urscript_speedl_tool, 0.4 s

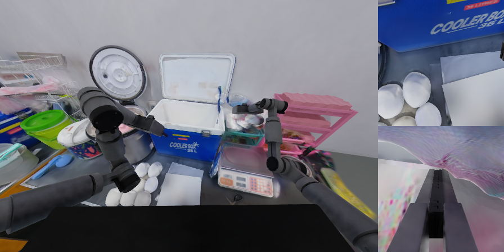R 383 450 691, 6 66 75, 100 0 -7, 0. L -157 366 384, 21 84 50, 93 0 -38, 92. Base. Camera 746, 0 64 77, 100 0 0

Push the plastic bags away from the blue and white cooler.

speedl(in_tool([-0.005, 0.066, 0.000, -0.02, -0.01, 0.02]), a=5) # right
rq_move(255) # right
speedl(in_tool([0.000, 0.000, 0.000, 0.00, 0.00, 0.00]), a=5) # left
rq_move(0) # left
set_base([0.000, 0.000, 0.000])
